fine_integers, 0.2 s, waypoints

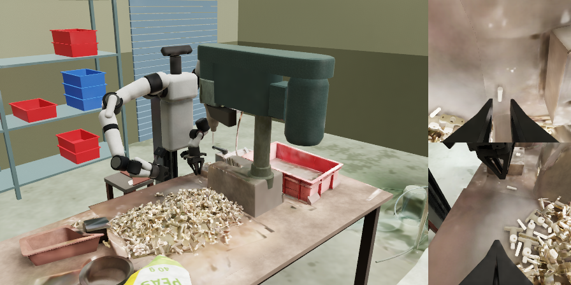R 285 -291 110, -19 86 -46, 98 22 0, 0. L 252 -85 43, 23 -2 -97, 8 100 0, 17. Camera 1577 -1185 832, -69 63 -34, 67 74 0
28521,-29102,11043,-13541,-16826,-8147,0,25222,-8458,4346,1202,29043,-92,1718

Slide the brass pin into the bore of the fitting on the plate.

28557,-29210,11049,-13689,-16862,-8060,0,25570,-8481,3682,1227,29121,-77,1793
